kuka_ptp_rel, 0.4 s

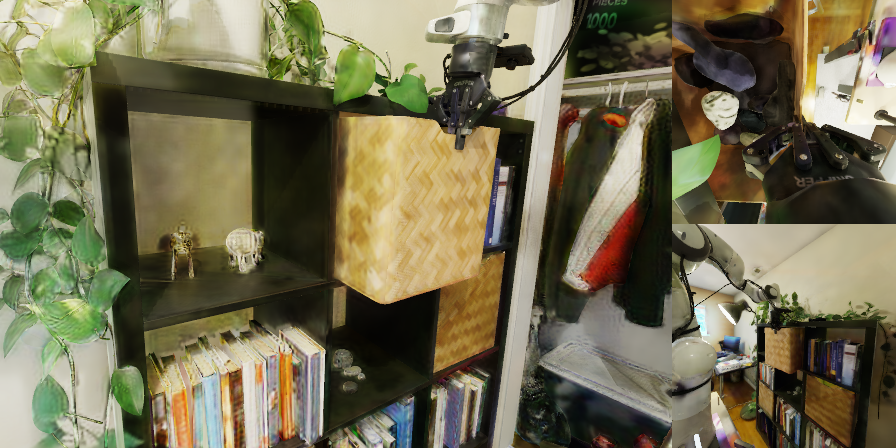R joints 5 -18 7 -120 1 108 -78, 478 96 284, 9 0 -100, -100 2 -9, 6. Camera 75 690 257, 77 -60 -19, -61 -79 3

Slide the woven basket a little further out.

PTP_REL {A1 0.00, A2 0.42, A3 0.10, A4 0.53, A5 -0.17, A6 0.06, A7 0.12}
GRIP(0.3)
